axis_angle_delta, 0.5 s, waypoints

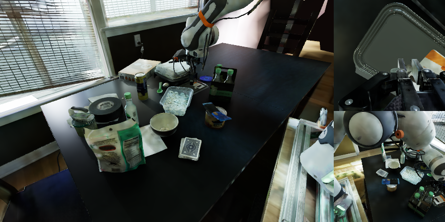R 623 -282 41, -2 1 -100, 37 -93 -1, 16. Camera 192 502 480, 51 -63 -59, -79 -61 -4

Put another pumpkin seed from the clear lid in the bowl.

position: -2.1 6.5 7.5; rotation: -0.01 -0.09 1.00 9.6; gripper: 0.0
